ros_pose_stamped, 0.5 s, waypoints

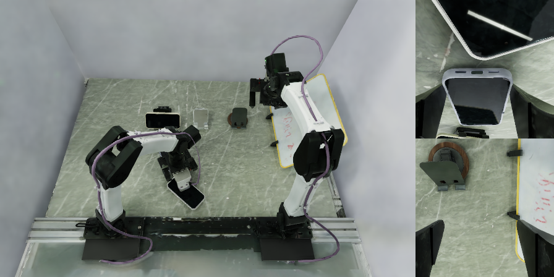R 434 -247 200, 52 -5 -85, -5 -100 2, 87. L 259 109 17, -1 1 -100, -44 90 1, 76. Camera -199 26 965, 52 -5 -85, -1 -100 5
right_pose: {position: {x: 0.4338, y: -0.2465, z: 0.2000}, orientation: {x: 0.963, y: -0.020, z: 0.269, w: 0.018}}
right_gripper: {position: 0.0872}
left_pose: {position: {x: 0.2595, y: 0.1090, z: 0.0167}, orientation: {x: 0.226, y: -0.974, z: -0.006, w: 0.003}}
left_gripper: {position: 0.0762}

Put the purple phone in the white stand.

right_pose: {position: {x: 0.3608, y: -0.2060, z: 0.2146}, orientation: {x: 0.909, y: 0.306, z: 0.276, w: 0.056}}
left_pose: {position: {x: 0.2596, y: 0.1093, z: 0.0169}, orientation: {x: 0.226, y: -0.974, z: -0.006, w: 0.003}}
left_gripper: {position: 0.0354}
